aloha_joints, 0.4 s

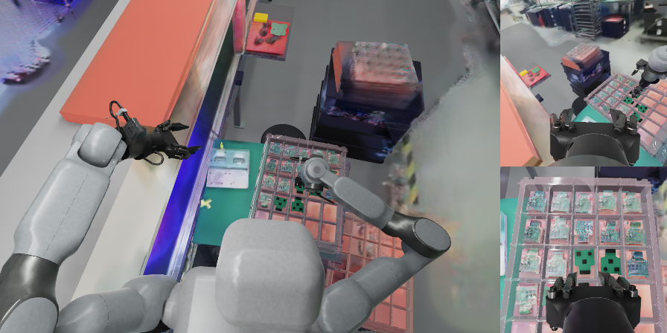R joints 22 34 -55 109 155 -27 80, 501 -215 132, 31 -3 -95, -11 -99 0, 44. L joints 45 70 -25 -111 -120 12 45, 436 178 533, 59 -52 -61, -76 -62 -20, 74. Camera -49 -9 1244, 49 2 -87, 7 -100 2
[0.789, 1.225, -0.430, -1.944, -2.099, 0.204, 0.785, 0.83, 0.377, 0.591, -0.965, 1.910, 2.700, -0.468, 1.404, 0.49]

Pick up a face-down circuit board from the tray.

[1.131, 1.255, -0.726, -1.869, -1.927, -0.062, 0.816, 0.83, 0.419, 0.667, -1.097, 1.765, 2.736, -0.525, 1.315, 0.48]
